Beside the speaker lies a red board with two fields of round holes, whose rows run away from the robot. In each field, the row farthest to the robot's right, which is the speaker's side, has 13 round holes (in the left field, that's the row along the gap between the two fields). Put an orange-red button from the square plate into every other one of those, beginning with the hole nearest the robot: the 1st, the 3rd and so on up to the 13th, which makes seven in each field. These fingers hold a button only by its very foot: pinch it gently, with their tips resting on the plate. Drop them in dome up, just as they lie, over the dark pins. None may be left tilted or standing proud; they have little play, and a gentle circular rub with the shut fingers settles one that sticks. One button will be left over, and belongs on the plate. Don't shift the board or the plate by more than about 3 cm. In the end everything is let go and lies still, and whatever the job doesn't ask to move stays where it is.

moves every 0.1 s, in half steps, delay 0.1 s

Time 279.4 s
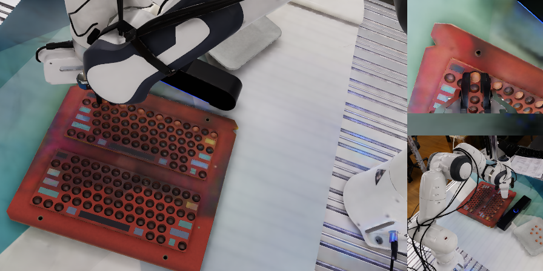C560 R482678365501600501598499520014e567543331

R498492502
R500494500
R502496500
R504496501
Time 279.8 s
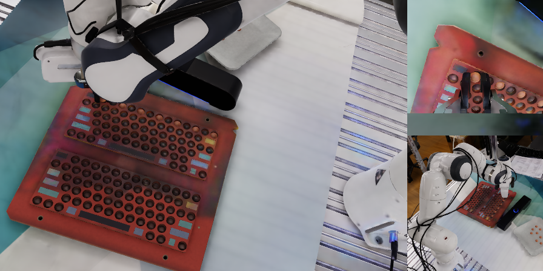C560 R481677365500600501598500519014e567543331

R504496501
R504496501
R504496501
R504498501
hold
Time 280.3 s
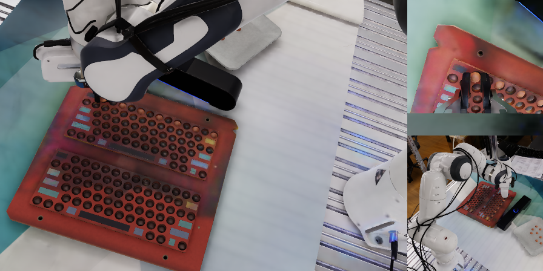C560 R481677365501600500598499519014e567543331

hold
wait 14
R502500498500500500514
R502500498500500500509
hold
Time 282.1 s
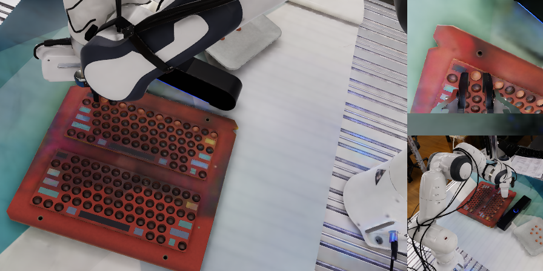C560 R481677365501600500598499519025e567543331

hold
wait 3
R500486500
R500472500
R507446507500498500500
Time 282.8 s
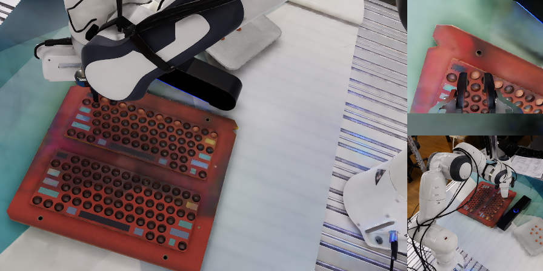C560 R481676365500600500598500519024e569542331

R516424513
R532416527500492500500
R548416542502486500500
R566434557502482498500
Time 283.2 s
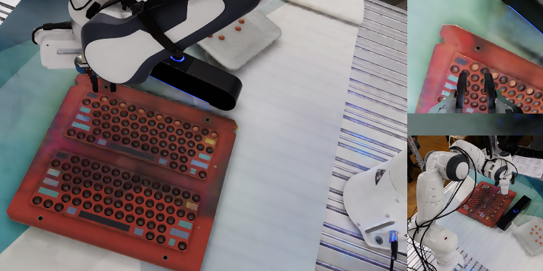C560 R483665366499600499598501521024e574537331

R577450565502480498500
R583470567502480498500
R583484567502480498500
R583492567504478499500
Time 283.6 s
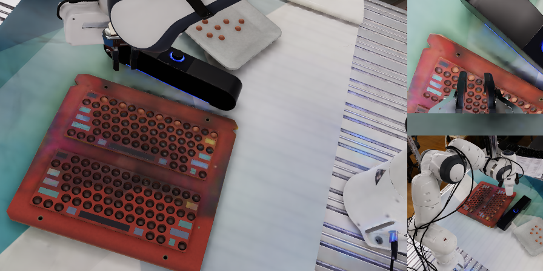C560 R494659375500600498596501529024e582531333

R580496569504478499500
R576496570506478501500
R574496572506478503500
R572496574506478503500
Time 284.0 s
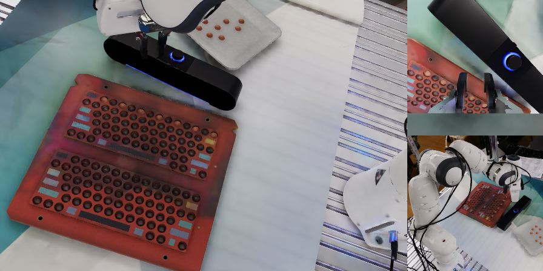C560 R506659385501600497593500538024e587528335

R572496574506478503500
R570496574508478503500
R569496575508478503500
R569496575508478503500
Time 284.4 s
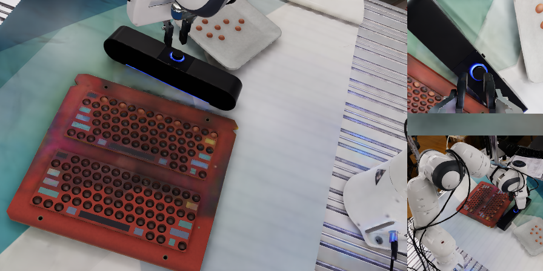C560 R517659394501600497589500546024e592526338

R569496575506478503500
R571496576506478503500
R571496578508478503500
R569502577508478503500
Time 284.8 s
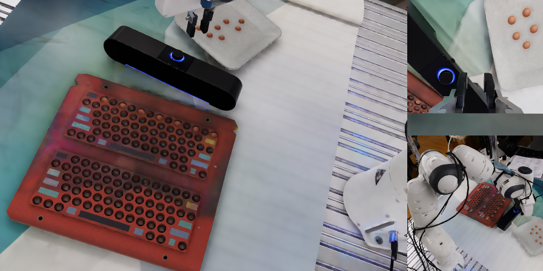C560 R529659404501600497584501555024e596525340

R567508575508478503500
R564524573508480503500
R560536570506482503500
R547556562506486501500
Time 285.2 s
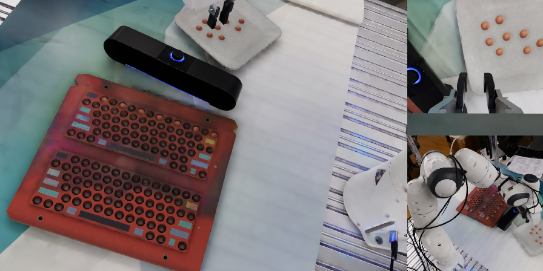C560 R540661412501600498578501563024e597526343

R534568554506492501500
R517566545506494501500
R505564535506496503500
R495558530506498503500
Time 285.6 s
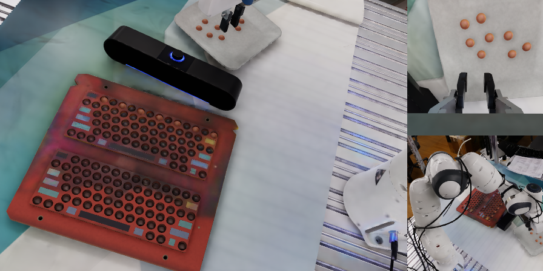C560 R546669416502600498576500565024e595528347

R491550529506498503500
R490544527
R489538529
R489532529
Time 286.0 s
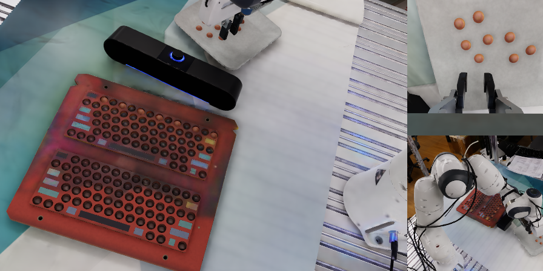C560 R547675417502600498576500565024e592530349

R487524528
R487520528
R486518528
R481520533
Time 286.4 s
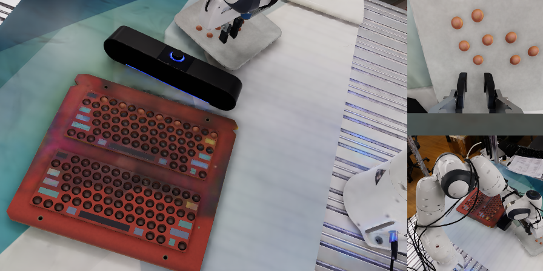C560 R548677417502600498576500565024e591531350

R478520537
R478520537
R480516535
R483514532
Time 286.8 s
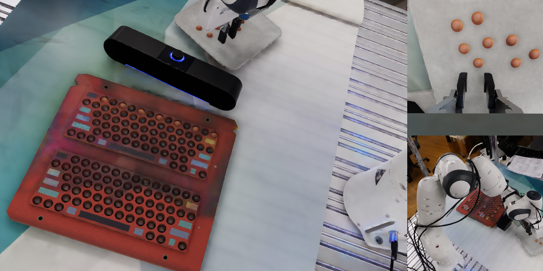C560 R547678417502600498576500565024e590532351

R483512530
R483512530
R483512530
R488512524
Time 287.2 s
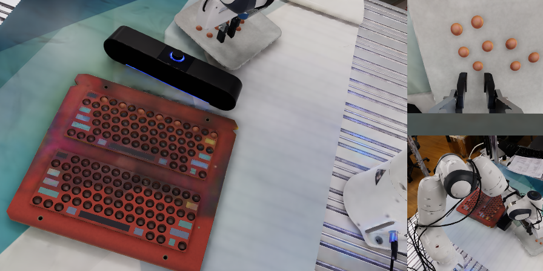C560 R546678419501600499576500566024e589533352

R491510517
R495506509
hold
hold
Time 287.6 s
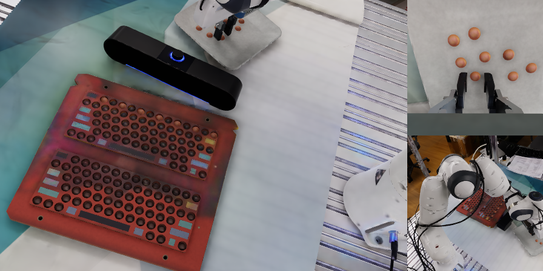C560 R545680422500600500575500566024e588535353

R500496498
R503496496
R503496496
R503496496
R503496496
R503496496
R503496496
R503496496
R503496496
R503496496
R503496496
R503496496
R505498497
R505498497
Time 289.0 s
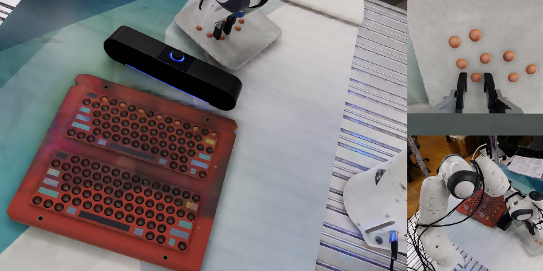C560 R544679422500600500575500566024e588534353

hold
hold
hold
R500504500
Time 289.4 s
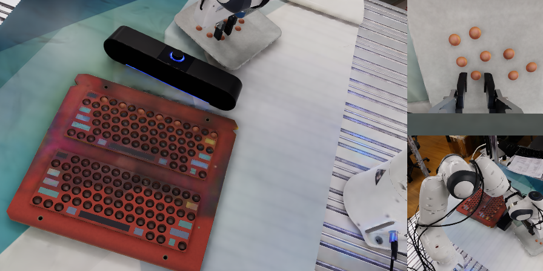C560 R545679421500600500575500566024e588534353

R500508500
R500510500
R500514500
R500516502
R498518502
R497518504
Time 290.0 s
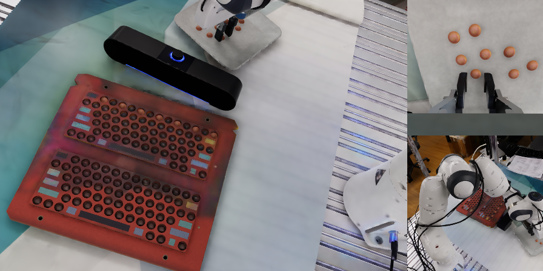C560 R546680420500600500575500566024e588534353

R495516505
R495516505
R495514505
R495514505
R495514505
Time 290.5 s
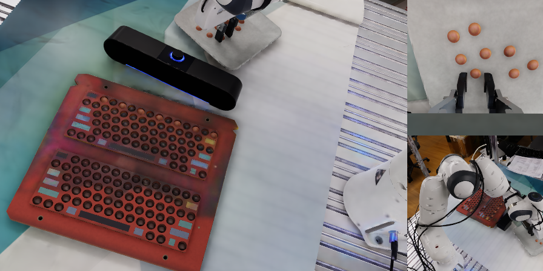C560 R546680420500600500575500566024e588534353

R495510505
R495506505
R495504505
R495504505
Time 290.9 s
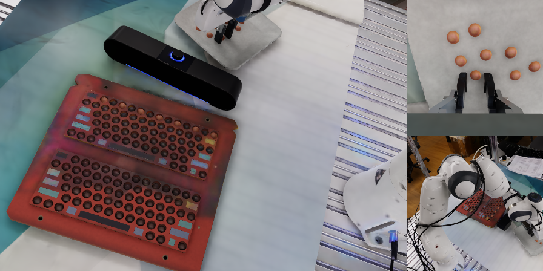C560 R545681420500600500575500566024e588535354

R497504504
R497504504
R500502500500500500487
R503502496500500500487
R503502494498500500493
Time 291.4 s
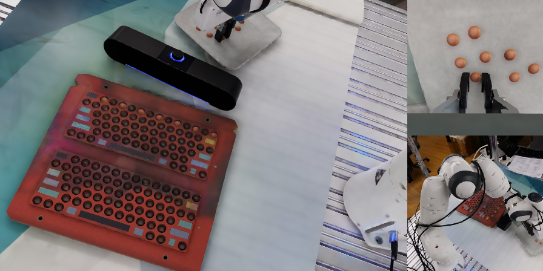C560 R545681421500600501575500566014e588535354

R503502494
R503502494
R503502494
R503502494498500500506
R503502494
R503502494
R503502492
R503490492
R503476492
R502448486
R503418480
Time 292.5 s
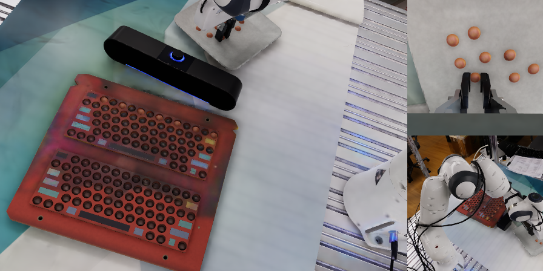C560 R545681421499600500576500566014e589534353

R502396464498502498500
R504382448498506498500
R508390424499508496500
R513402405499510496500
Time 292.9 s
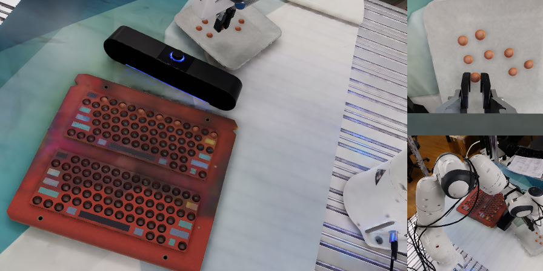C560 R542669419498600501576501565014e593529348

R515424389499512496500
R516440381499512496500
R517456377499512496500
R519466379499512496500
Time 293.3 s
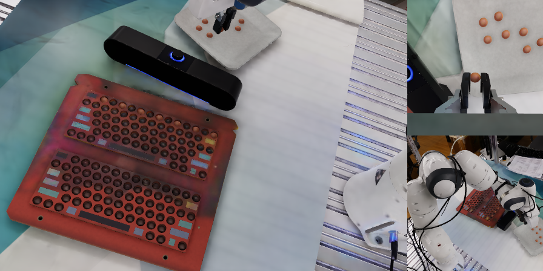C560 R540662406499600501579501562014e600524340

R517472379499512496500
R514476381500512498500
R512478382500512498500
R510480384500512498500
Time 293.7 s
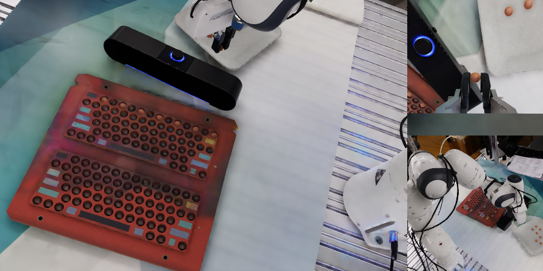C560 R539661390500600499581500558014e605521335

R510480386502512500500
R509480388504512501500
R509482388504512501500
R509482390504512501500
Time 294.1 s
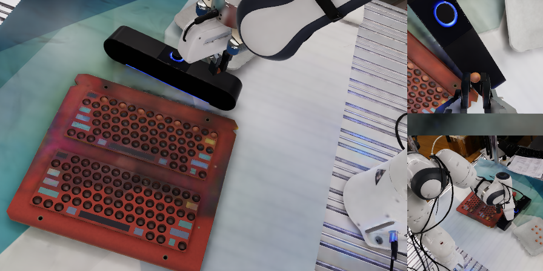C560 R537660375501600499584500554014e609519330

R509482392504512501500
R508482394504512501500
R510482394504512503500
R510484396504514503500
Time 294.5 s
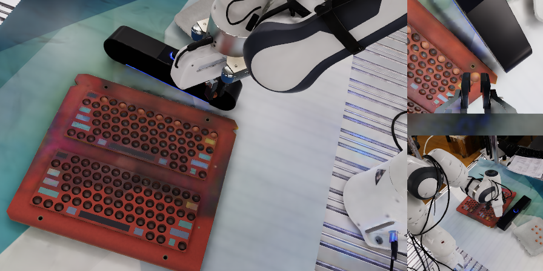C560 R535660359501600498586500550014e612518326

R510484396504514503500
R508484396504514503500
R508486396504514503500
R508486396502514502500
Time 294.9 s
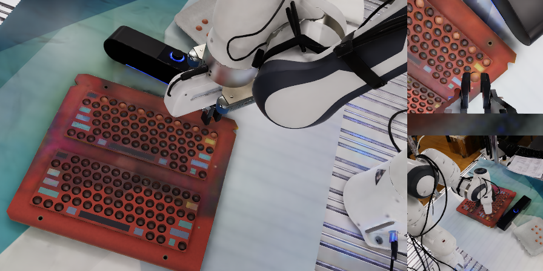C560 R533660344501600499589500546014e614518323

R508492398502514502500
R508496398502512502500
R507508402502512502500
R509518404502510500500
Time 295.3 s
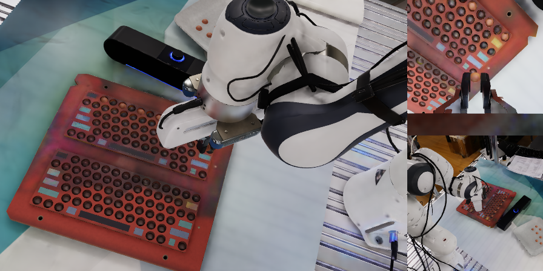C560 R532660329500600499590500543014e613518320

R509536416502510500500
R509548431500508500500
R509546453500506500500
R511548471500506498500
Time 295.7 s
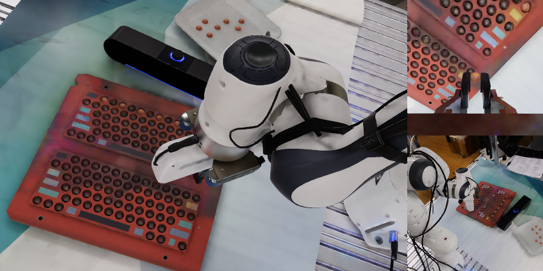C560 R531666318500600499591501541014e609518319

R509544483502506498500
R506538487
R506532489
R504524490
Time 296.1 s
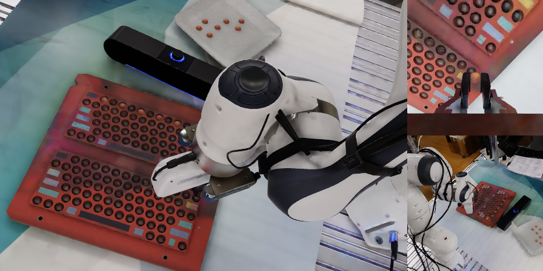C560 R532673316500600499592500540014e602520319

R501518492
R501510494
R501506496
R503504496
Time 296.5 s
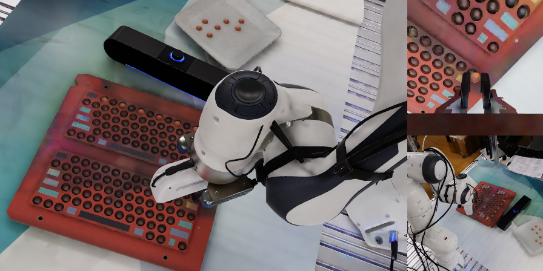C560 R532676315501600499592500540014e598522320

R498504498
R494506499
R494504499
R496502499
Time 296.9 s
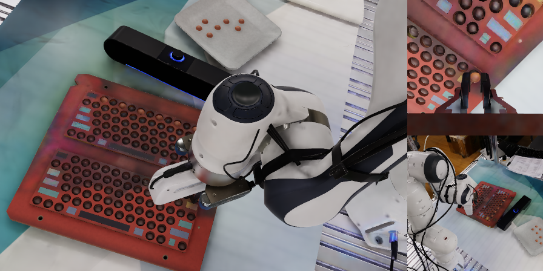C560 R531677314500600498592500540014e596522320

hold
R502496502
R504494503
R504494503
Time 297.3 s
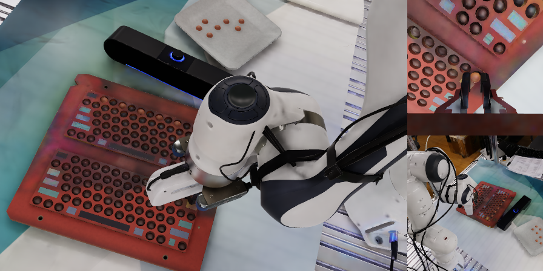C560 R530678314501600499592500540014e595523320

R504494503
R504494503
R504494503
R504494503
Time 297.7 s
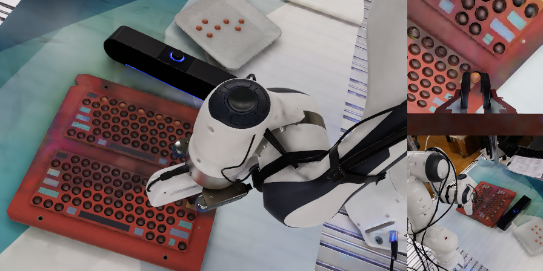C560 R530678314500600500592500539014e595523320

R504494503
R504494501
R506496501
R506496501
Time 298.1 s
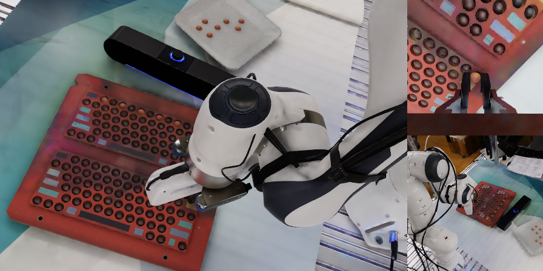C560 R530677314500600500592500539014e595523320

R508498501
R508500499
R506500499
hold
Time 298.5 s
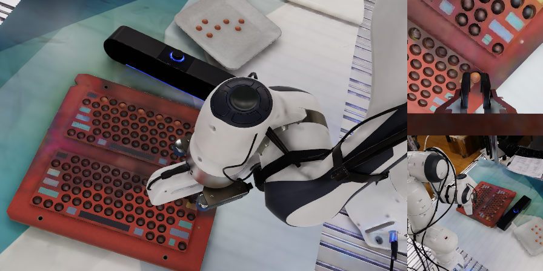C560 R531677315500600500592500539014e596522320

hold
hold
hold
hold
hold
hold
hold
hold
hold
R498500500
R496500499
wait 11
R502502500500500500514
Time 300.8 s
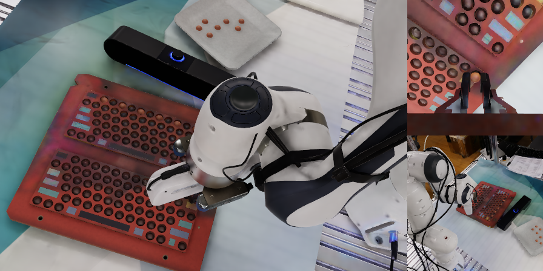C560 R530677314500600500592500539014e596522320

R502500500500500500509
R502480502
R501460504
R503434519
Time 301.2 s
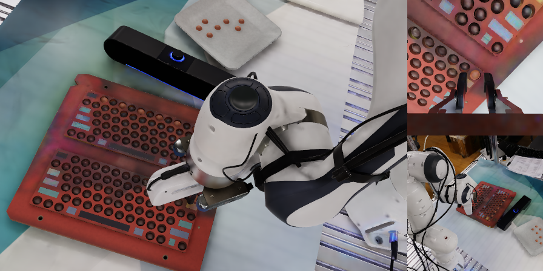C560 R531676314501600501592499539023e598522320

R505414531
R512412554
R520418570
R527436585497500504500
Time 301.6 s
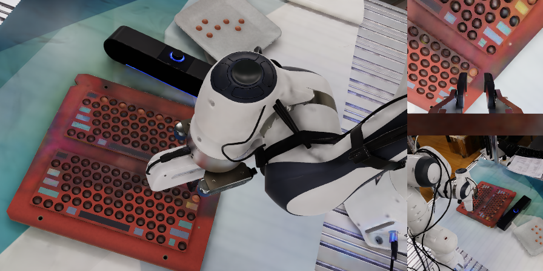C560 R530664320501600501593498538023e608519319

R534454592
R538472597
R538482597
R536490597498500502500
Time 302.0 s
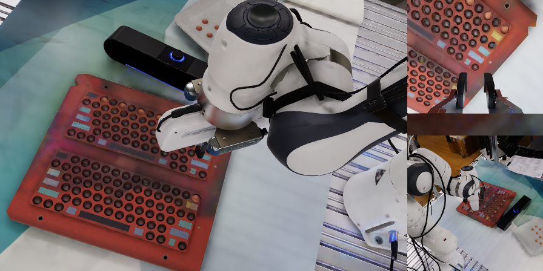C560 R533659334501600501593499537023e616517320

R536496597
R534498596
R533500598
R533500598
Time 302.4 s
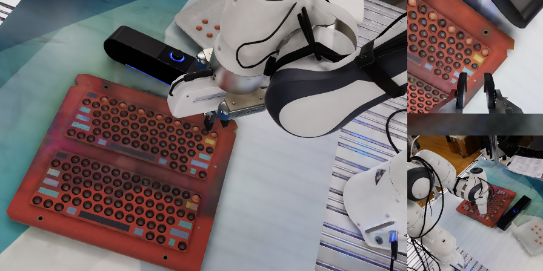C560 R537658348501600500594499535023e618517322

R531500600502498502500
R527500601
R525498603
R520500604
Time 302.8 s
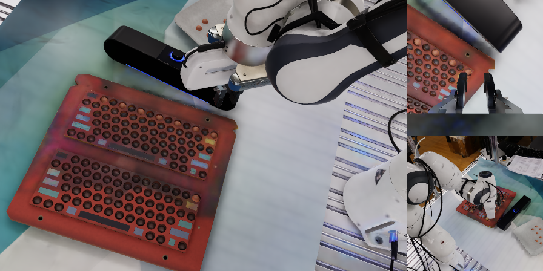C560 R542658362500600500594500533023e619517325

R520502606502496500500
R520506608
R520508608500498498500
R522510609
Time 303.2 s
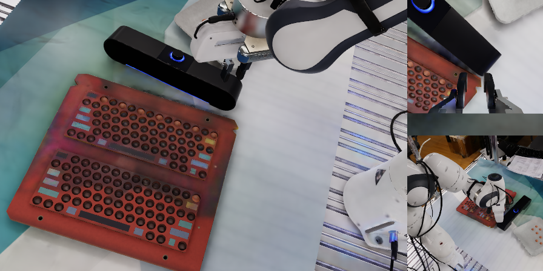C560 R545657376499600500595501532023e618517328

R521510611
R522512609
R520512608
R520512608500498498500
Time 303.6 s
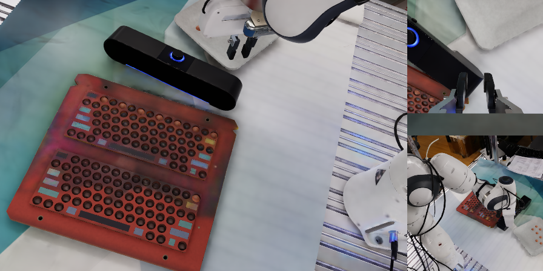C560 R548657391500600500595500532023e615518332

R518512606
R518512606
R518514608498500500500
R520522608
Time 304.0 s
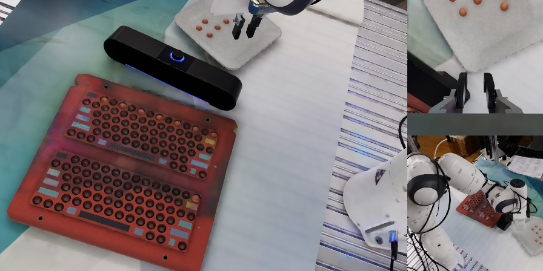C560 R551657405500600501595500531023e610520336

R520528608
R520544604
R519554600
R517572588
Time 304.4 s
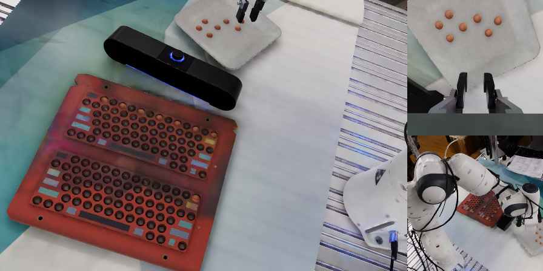C560 R554659418500600500595500530023e605523343

R512578577
R507572562
R503568547
R498562536
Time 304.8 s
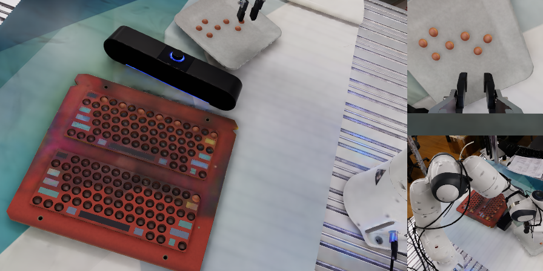C560 R557668425501600498595499530023e598528349

R497556530
R500548526
R500542526
R502536525
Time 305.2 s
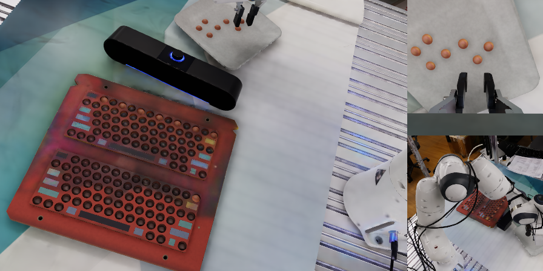C560 R556674427502600498595499530023e594531353

R503530523
R503526521
R503524521506498503500
R501522522506498503500
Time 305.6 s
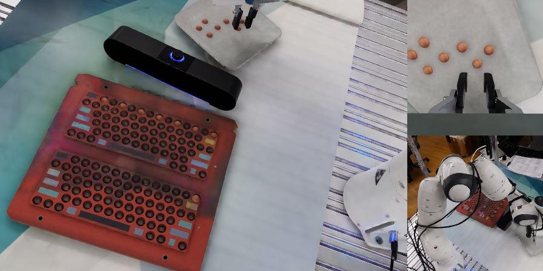C560 R556676427502600498595499530023e593533355

R498524526
R498522526
R498520524
R501518522
